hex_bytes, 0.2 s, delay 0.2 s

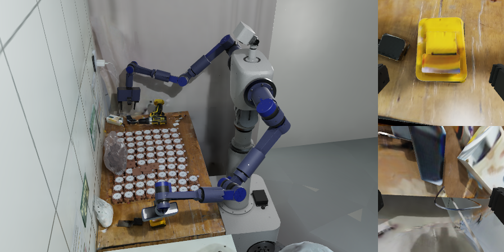R -420 1196 1967, -15 99 -5, -94 -15 -31, 82. L -144 1196 1031, -17 82 55, 96 1 27, 81. Camera 1291, 0 56 83, 100 0 0

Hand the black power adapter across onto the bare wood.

8028047FB800800800000800800800800800800000
